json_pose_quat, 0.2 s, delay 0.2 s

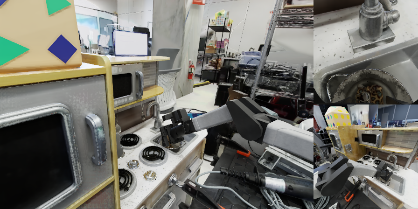R 637 -195 -22, 73 -22 -65, -29 -96 0, 65. Camera 245 401 481, 59 -72 -36, -76 -65 5
{"arm": {"position": [0.637, -0.195, -0.022], "rotation": [0.061, 0.899, -0.134, 0.412], "gripper": 0.065}}

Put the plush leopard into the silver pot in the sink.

{"arm": {"position": [0.620, -0.189, 0.063], "rotation": [0.062, 0.894, -0.134, 0.422], "gripper": 0.064}}
